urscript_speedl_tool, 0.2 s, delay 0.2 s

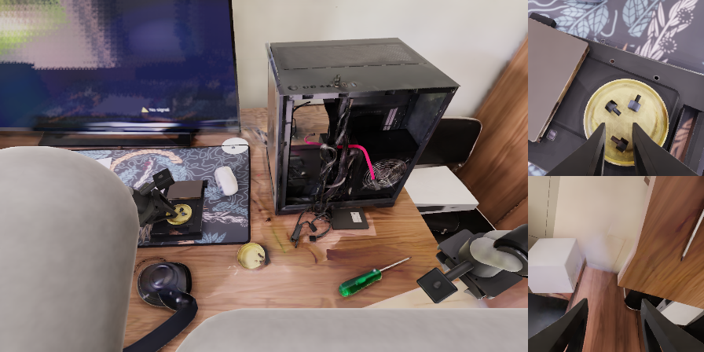R 379 501 215, 20 98 8, -41 1 91, 42. L -253 581 434, 56 77 29, 46 0 -89, 22. Base. Camera 616, 0 71 70, 100 0 0

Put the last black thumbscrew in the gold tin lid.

speedl(in_tool([0.000, 0.000, 0.000, 0.00, 0.00, 0.00]), a=5) # right
rq_move(137) # right
speedl(in_tool([0.094, 0.004, -0.043, -0.02, 0.08, 0.04]), a=5) # left
rq_move(195) # left
set_base([0.000, 0.000, 0.00])
